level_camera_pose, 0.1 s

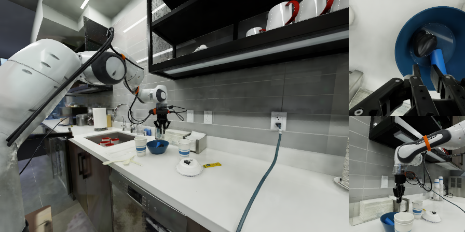R -90 204 847, 2 100 -1, -97 2 24, 21. Camera 359, 0 9 100, 100 0 0
R478551462502600499403502524021

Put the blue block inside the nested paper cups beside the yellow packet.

R473558469501600497401501516039
